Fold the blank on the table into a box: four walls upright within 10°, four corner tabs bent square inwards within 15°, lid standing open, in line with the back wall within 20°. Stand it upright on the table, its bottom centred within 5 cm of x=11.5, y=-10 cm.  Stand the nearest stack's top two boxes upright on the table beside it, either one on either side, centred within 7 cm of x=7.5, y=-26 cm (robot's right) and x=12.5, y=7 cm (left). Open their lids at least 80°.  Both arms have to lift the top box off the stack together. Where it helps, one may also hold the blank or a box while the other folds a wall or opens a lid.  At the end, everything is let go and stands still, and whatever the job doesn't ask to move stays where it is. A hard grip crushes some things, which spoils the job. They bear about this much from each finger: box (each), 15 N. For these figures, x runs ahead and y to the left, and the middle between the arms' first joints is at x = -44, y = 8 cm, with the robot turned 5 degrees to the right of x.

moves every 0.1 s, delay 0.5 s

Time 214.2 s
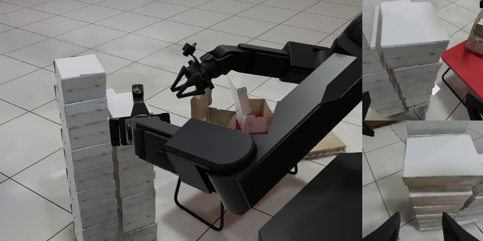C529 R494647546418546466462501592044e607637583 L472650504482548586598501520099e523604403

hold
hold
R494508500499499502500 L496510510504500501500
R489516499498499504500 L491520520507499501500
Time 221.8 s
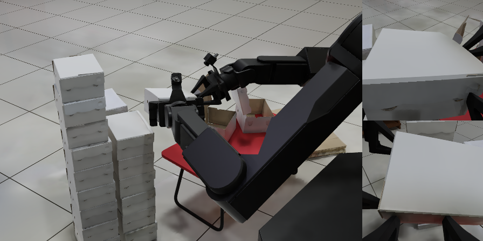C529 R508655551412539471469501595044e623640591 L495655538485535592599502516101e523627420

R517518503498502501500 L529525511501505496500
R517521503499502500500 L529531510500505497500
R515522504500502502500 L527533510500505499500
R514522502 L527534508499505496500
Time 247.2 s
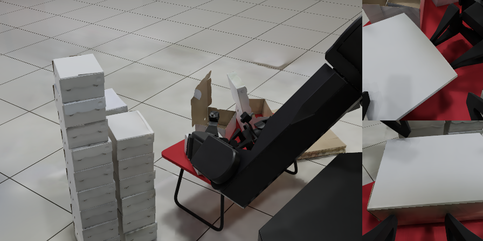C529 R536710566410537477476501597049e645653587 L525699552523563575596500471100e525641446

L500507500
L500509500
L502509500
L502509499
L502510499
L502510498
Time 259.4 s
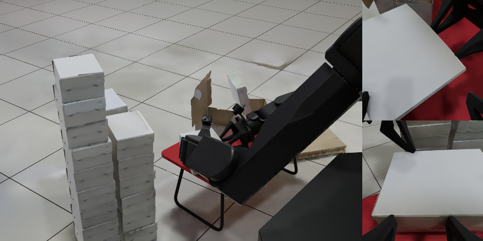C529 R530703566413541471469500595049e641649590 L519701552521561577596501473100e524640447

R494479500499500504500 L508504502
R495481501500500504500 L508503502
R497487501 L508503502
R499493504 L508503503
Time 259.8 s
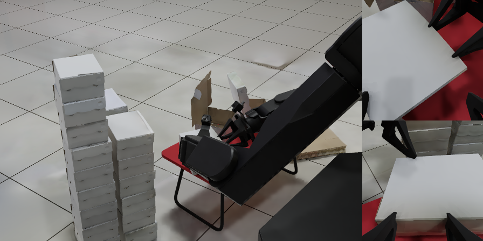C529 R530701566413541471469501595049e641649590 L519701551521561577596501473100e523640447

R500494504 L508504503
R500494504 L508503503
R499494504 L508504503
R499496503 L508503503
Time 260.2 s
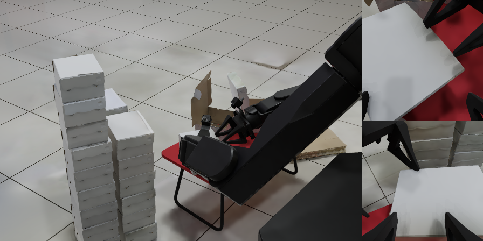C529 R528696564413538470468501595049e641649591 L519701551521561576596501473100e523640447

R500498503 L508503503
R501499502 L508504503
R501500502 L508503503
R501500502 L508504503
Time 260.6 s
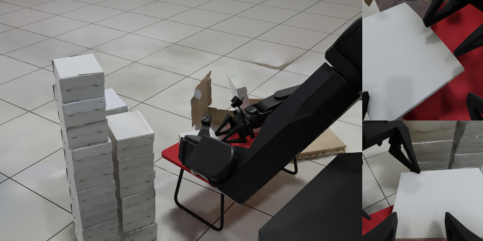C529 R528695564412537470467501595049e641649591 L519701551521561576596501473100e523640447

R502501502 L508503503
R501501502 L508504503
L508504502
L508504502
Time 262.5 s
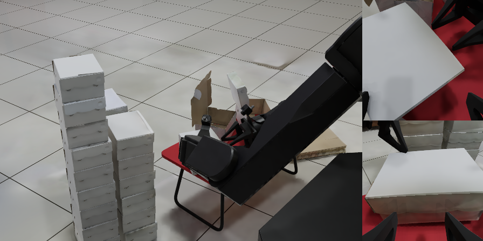C529 R534706571408527471470499595049e642650590 L519701551521561576596501473100e523640447

R498511492500499499500 L508504503
R498507492 L508503503
R498505492 L508503503
R498504492 L508503503
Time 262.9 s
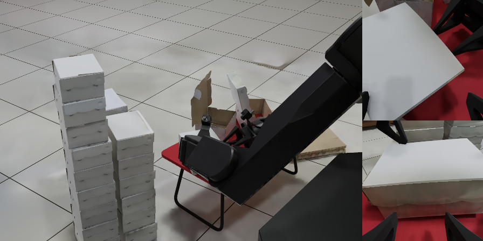C529 R534710570408527471470500595049e640650588 L519701551521561576596501473100e523640447

R498504492 L508503503
R498504492 L508503503
R499503494 L508504503
R500502497 L508503503
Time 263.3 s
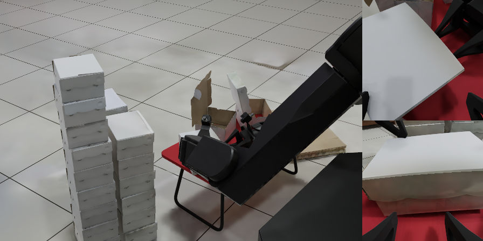C529 R534712570408527471470501595049e639651587 L519701551521561576596501473100e523640447

L508503503
L508504503
L508503503
L508503503
L508504503
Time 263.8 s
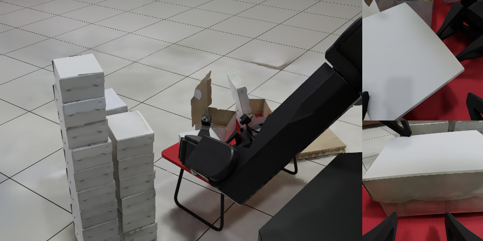C529 R533712568408527470469501595049e638651586 L519701551521561576596501473100e523640447

L508503503
R497498499500498500500 L507504502
R494495497500497500500 L507504502
R490494499 L507504503
R490493499500498501500 L507504502
R492496498 L506504502
R493498499 L506504502
R495494500 L506504502
R497491500 L506505502
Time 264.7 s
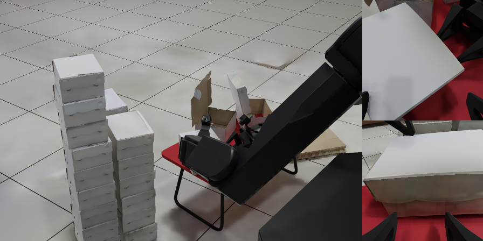C529 R532712567409528468467501594049e636651587 L519701551521561576596501473100e523640447

R498486500 L506504502
R498482500 L505504502
R498479498499500503500 L506503502
R498478499499500504500 L505503502
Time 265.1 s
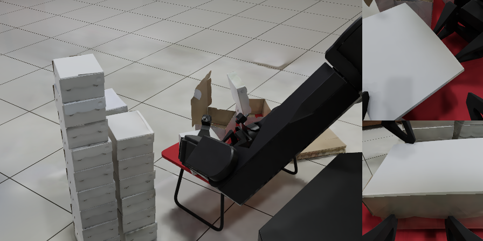C529 R530711567410528466465501594049e634650587 L519701551521561576596501473100e523640447

R497476498498500504500 L506503502
R496477499498501504500 L506502502
R496477498498501504500 L506502502
R497479499498501503500 L507502502
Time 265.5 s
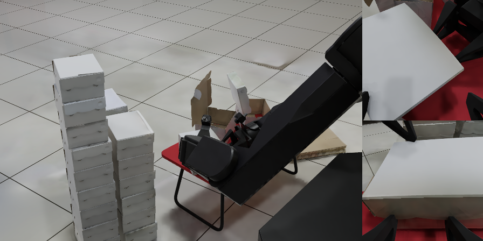C529 R530710566411531466464500593049e635649587 L519701551521561576596501473100e523640447

R497480498498500504500 L507502502
R496481499498500504500 L508502503
R496482499498500503500 L509502503
R495481499498501503500 L509502503
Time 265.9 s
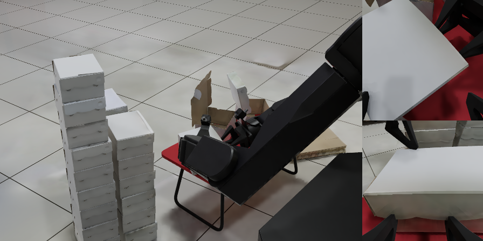C529 R530707566411531466464499593049e637649589 L518701551521561576596501473100e523640447

R495482500498501504500 L509502503
R496484500498500504500 L509502503
R498488501498501503500 L510502504
R498489502499501503500 L510502504
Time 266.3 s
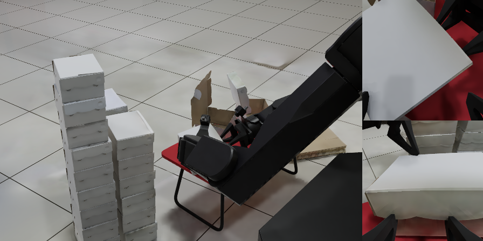C529 R530704565411531466464500593049e638649589 L518701551521561576596501473100e523639447

R498489501499500503500 L510502503
R498489501 L510502503
R498491501 L510502503
R499495502 L510502504
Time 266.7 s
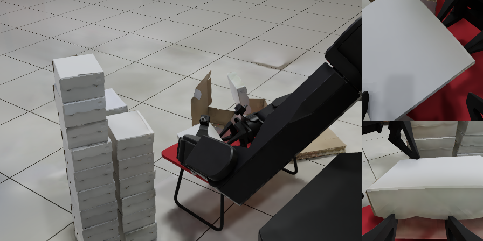C529 R529702565411530466464500593049e638649590 L517701551520561576596501474100e523639447

R500498502 L511502504
R500499502 L511502504
R500500502 L511502504
L511502504
R500500502 L511502504
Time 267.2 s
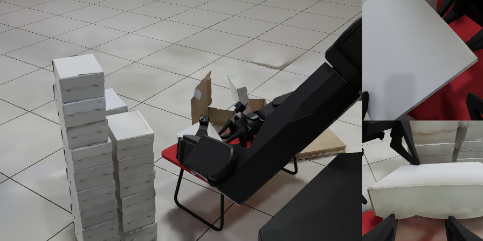C529 R528700565410528465464500593049e639649590 L517701550520561576596501474100e523639446

R500500502 L511502504
R500500502 L511502504
L511503503
L511502504
R497495500500499498495 L510502502503504498500
R494490499501498497495 L509502501506506497500
R489481497502496497492 L506503500508507497500
R486476493502494497492 L504503501508508497500
R484474492503494497492 L505502502508508496500
R484476491503494496492 L505502502508508495500
R485480489503494495492 L506502504508508495500
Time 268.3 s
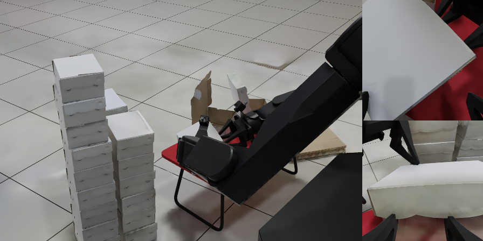C529 R529699565411530465464501593047e638648591 L517701550522558578596501472100e523639447

R484483488503494494492 L504502506508507496500
R482486483502493495492 L504499510506505497500
R481488482501493497492 L504497513504504498500
R482494484501494496492 L504497513503503499500
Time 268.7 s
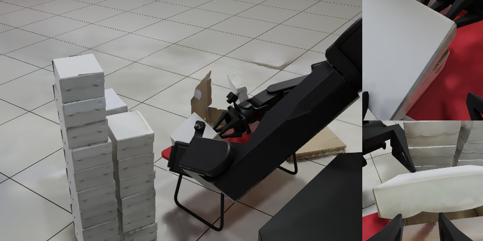C529 R524692566416538462459500591035e635644594 L516700548531546583593502464100e521637448

R484501489502495494493 L504497514
R484503489503497493500 L504497514
R482502489503499493500 L506496515
R483502486503499494500 L507495516
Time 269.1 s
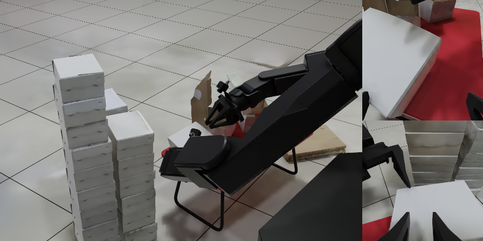C529 R518683565421544458453499588022e629639596 L515702545539537584591500458100e520636451

R485504488503499494500 L508494516502503501500
R490506490502499495500 L509493517502503500500
R492508492501500496500 L510493518503503500500
R493510492501500496500 L510493518503503500500
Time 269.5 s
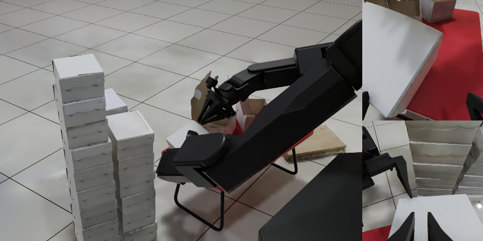C529 R513680562425549455448499586013e621635595 L513702544540536584591500458100e519635453

R493509491501499496500 L511493518503503500500
R493507492501499496500 L511492519503503500500
R493507493501500496500 L511492519503503500500
R494509492502500496500 L511492519503503500500
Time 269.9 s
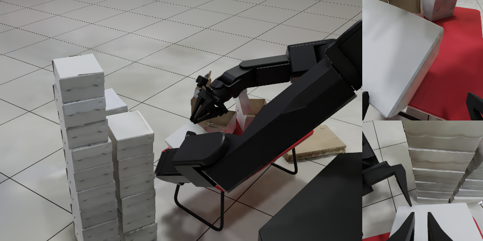C529 R507678559429555456447499585013e614632593 L512703543539537584591499458100e519635453

R495509491501499497500 L512492519503503500500
R497508491 L512492519503503500500
R499508495 L512491519503503500500
R500509495 L512491519503503500500
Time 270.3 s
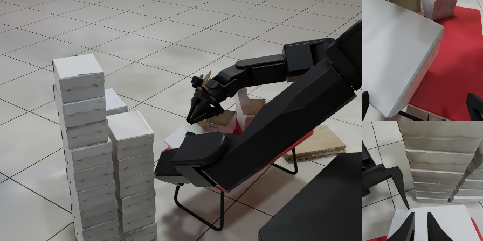C529 R504678559430557457448500585013e611631592 L512703543539537584591499458100e519635453

R501509494 L512491519503503500500
R501508494 L512491519503503500500
R500508493 L512491519504503500500
R500506494 L513491519504503500500
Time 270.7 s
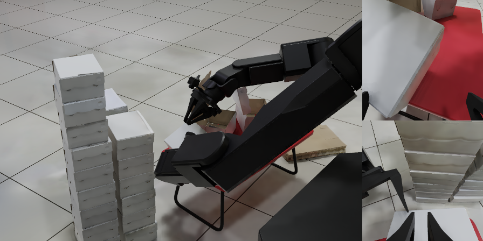C529 R502678558431559458448500585013e609630591 L512703543539538584591499458100e519635453

R501505497 L513491519503503500500
R501503499 L513491519503503499500
R501503499 L513491519504503499500
R501502500 L514491519504503500500
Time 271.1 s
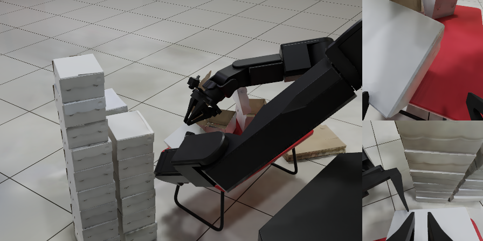C529 R502678558431559458448500585013e608630590 L512703543539538584591500458100e519635453

L513491519504503500500
L514491519504503499500
L500500500500500500500
hold
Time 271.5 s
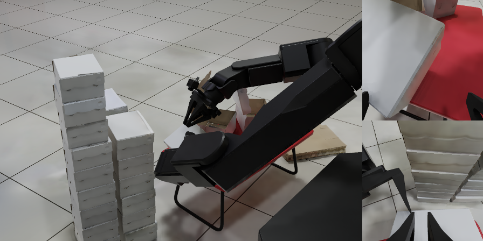C529 R502679557432559458447500585013e608630590 L511703543539538584591500458100e519634453

L501499502
L504496507
L505490513503502500500
L506488515504502500500
L506488515504502500500
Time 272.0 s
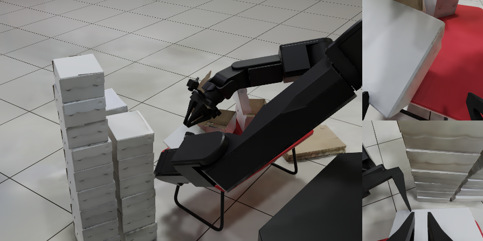C529 R502679557432559458447500585013e608630590 L511704542538539584591500459100e519635453

R508498504 L507488516503501501500
R516497507 L510487518502500502500
R521494509500500501505 L513486518502499501500
R524497512499500500505 L514489513502500500500
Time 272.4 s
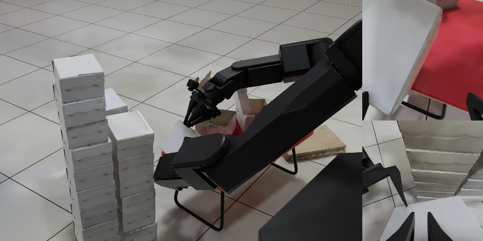C529 R502679557432560458447500585013e608630590 L510707539537541583592498460100e519635452

R516496508 L511494507
R512493506 L508496505500499500500
R512493505 L507498504
R514495507 L507498502500499500500
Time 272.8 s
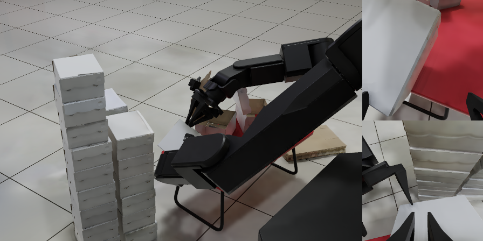C529 R505679557433561457446500584014e610631591 L510705542535544583592500461100e519635451

R513498508 L504499501
R508498505 L505499501499498501500
R505497502 L504499502498497501500
R503497502 L505499500
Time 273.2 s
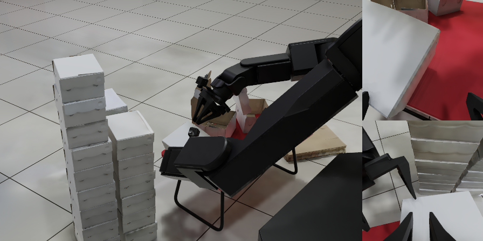C529 R510678559433561457446500584017e615632594 L513702545534543584593501462100e520636450

R503498502 L503499500498498501500
R503499503 L503498502498497501500
R503499503 L502499500
R503499503 L499499498
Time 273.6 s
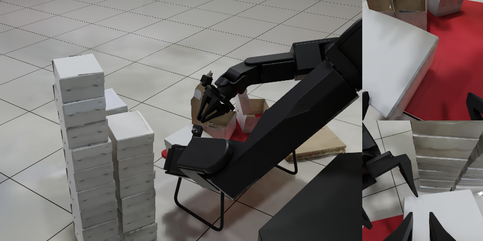C529 R513678561433561457446500584017e619632596 L515702547532545583593501463100e521637449

R502499502 L497499498
L496499498
L496499498
L496499498
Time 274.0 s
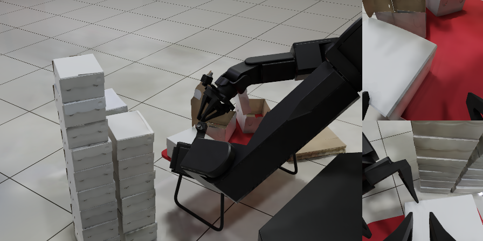C529 R513677561433560457446500584017e619632596 L518701549530547583594502465100e522638448

L496499498
L496500498
L497500498
L497500498
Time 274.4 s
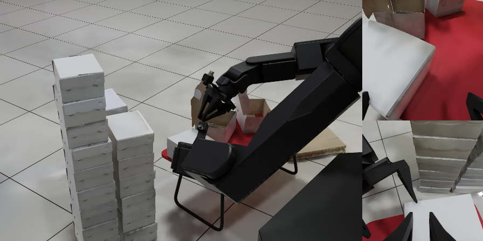C529 R513677561433560457446500584017e620632597 L518701549530547583594501465100e522639447

hold
hold
hold
hold
R513504505499507505500 L502495505
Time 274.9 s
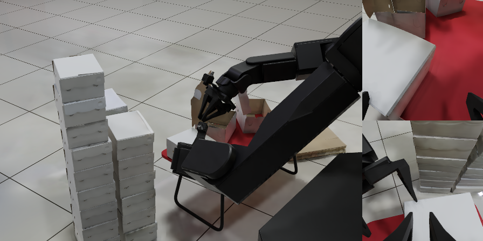C529 R514677561433560457446501584017e620632597 L518701548530547583594501466100e522639447

R526509509497513510500 L504491508
R528513504498507505500 L504492508
R527512502498507505495 L505487509
R521499506498511511495 L505482511
R519498500499507508500 L504482511
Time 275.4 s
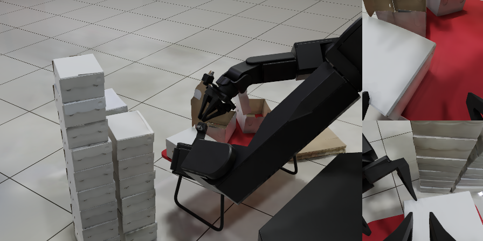C529 R513676562431558458449500586017e622633597 L517701548529548583594501466100e522638447

R528514503499508505500 L499477507503499501500
R526507507498512510500 L494473503503496501500
R521503503498507506500 L495476502504498501500
R519520502499505503500 L491487499505494500500
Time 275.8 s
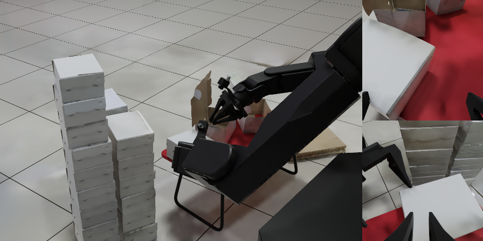C529 R523680566419548468463500593014e636641596 L519700549529550582594500466100e522638446

R510522506499507507500 L484496496505487499500
R510525507499507504500 L487498494504489499500
R507541503500503498500 L494503498503494500500
R496539503 L496503507504496501500
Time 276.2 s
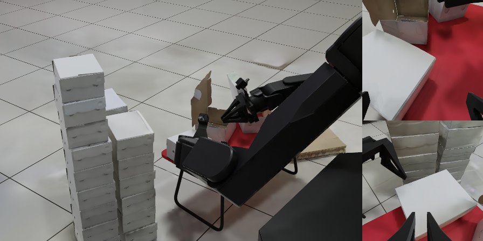C529 R533683569410538479477500597012e650648593 L518695549527549583595500469100e523638443

R491540504e481509487 L498506509503497500500
R490528498e482508489 L502507508502498499500
R488521499 L504510511502498499500
R489519501 L504510512503498499500
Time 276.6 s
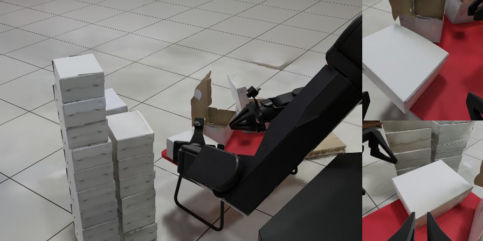C529 R537688570406530484483501599012e656651590 L514696546516546587598500482100e525640439

R488520500 L504511512502498499500
R487514498 L505510510
R487511497 L506506511501499499500
R489510496 L507503513
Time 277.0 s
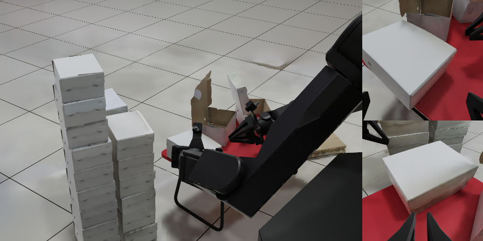C529 R537702572406531486485500599012e652654586 L512699545511544589599501487100e526641439

R489507496 L509502513
R489506497 L509502513502500499500
R488506496 L508504512
R488506496 L510504512
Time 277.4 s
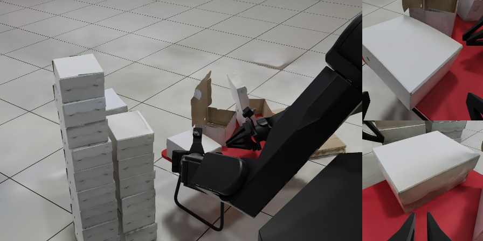C529 R535708573406531487486500599012e648655584 L511703546508543590599501490100e528643441

R490504496 L508502512
R492502496 L508500510
R493500497 L506499509e505505505
R492498496 L506498509
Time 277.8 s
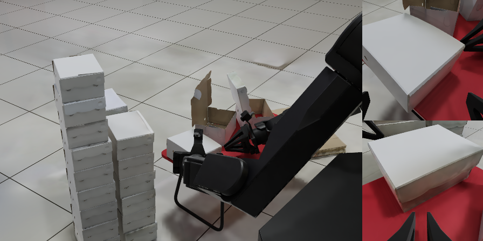C529 R534711573406531487486501599012e646655583 L512704547507543590600501491100e529644442

R492498496 L505496511
R492498496 L503495511
R494498496 L502496509
R497500498 L501498504
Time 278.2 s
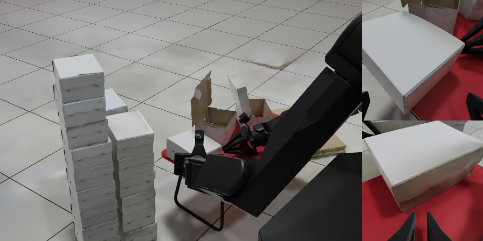C529 R533713573406532487487501599012e643655583 L513706548507543590600501491100e529645443

L499498502
L499498501
L499498501
hold
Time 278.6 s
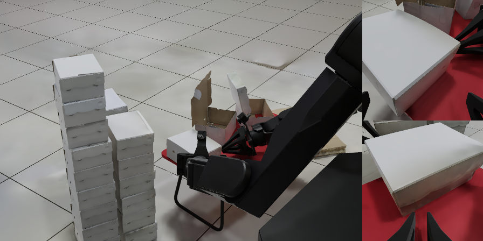C529 R531712572406532486486500599012e642655583 L515707549508543590600500491100e530647443

hold
hold
hold
R497500498 L502503502500499500500
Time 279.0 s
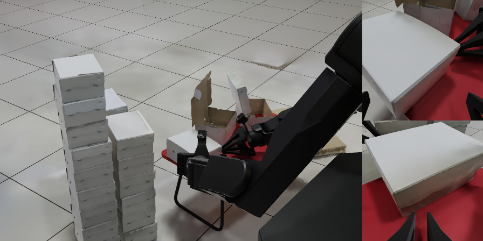C529 R531712572406532486486499599012e642655582 L515707550508542590600500491100e531647444

R495500496 L502507502499498500500
R492501495 L504510502498498500500
R492501496 L503512501498498501500
R494501498 L504509501
R495501498 L508507501
R495501497 L511505503
R494500495 L514504505
R498500492 L514504502500504499500
